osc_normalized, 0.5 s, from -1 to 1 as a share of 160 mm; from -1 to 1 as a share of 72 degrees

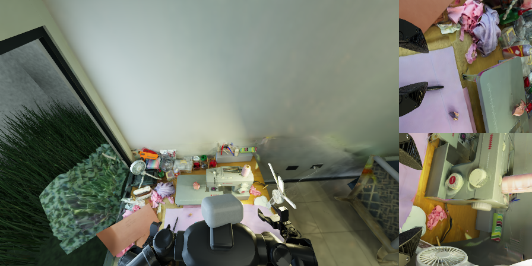R 269 -341 239, 78 21 -59, 27 -96 2, 92. L 168 349 100, 70 -15 -69, -22 -97 -1, 50. Camera -86 61 1338, 68 4 -73, 4 -100 -2

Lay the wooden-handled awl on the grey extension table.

[0.049, 0.026, -0.061, 0.004, -0.006, -0.026, -0.13, -0.001, -0.015, -0.005, -0.002, 0.001, 0.000, -0.09]
